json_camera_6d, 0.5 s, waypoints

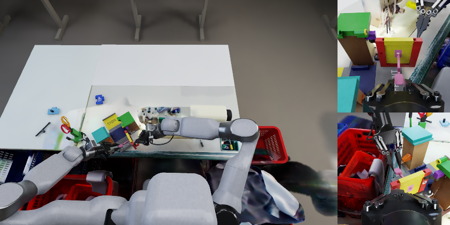R -205 183 1082, -72 40 57, -15 -89 43, 0. L -304 210 1116, 57 0 82, 53 76 -37, 20. Camera 1171, -2 -44 -90
{"right": {"position": [-0.205, 0.183, 1.082], "rotation": [-0.678, -0.224, -0.700, -0.150, -0.890, 0.430], "gripper": 0.000}, "left": {"position": [-0.304, 0.210, 1.116], "rotation": [0.624, -0.648, -0.436, 0.534, 0.762, -0.367], "gripper": 0.020}}

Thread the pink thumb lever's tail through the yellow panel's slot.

{"right": {"position": [-0.205, 0.183, 1.082], "rotation": [-0.678, -0.225, -0.700, -0.149, -0.890, 0.430], "gripper": 0.000}, "left": {"position": [-0.303, 0.207, 1.117], "rotation": [0.623, -0.647, -0.439, 0.533, 0.762, -0.367], "gripper": 0.000}}
